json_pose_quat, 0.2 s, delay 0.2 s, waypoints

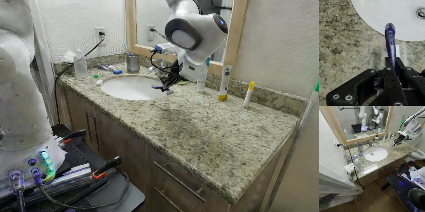R 490 -75 88, 3 64 -77, 100 -5 0, 10. Camera -88 -580 388, 66 61 -45, 68 -73 2
{"arm": {"position": [0.490, -0.075, 0.088], "rotation": [0.235, -0.681, -0.648, -0.247], "gripper": 0.010}}

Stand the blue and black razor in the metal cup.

{"arm": {"position": [0.503, -0.068, 0.085], "rotation": [0.210, -0.656, -0.687, -0.233], "gripper": 0.000}}
